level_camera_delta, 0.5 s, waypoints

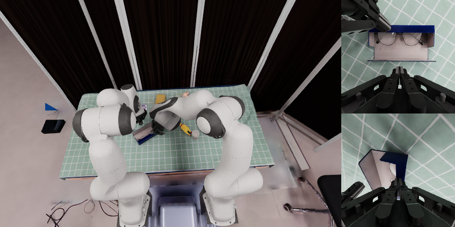R -144 1128 604, -57 81 -10, 54 29 -79, 1. L -234 1112 668, 10 98 -15, -82 0 -57, 1. Camera 1187, -2 83 56, 100 2 0

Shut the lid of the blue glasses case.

R500507500500500499499 L498515502501500501499
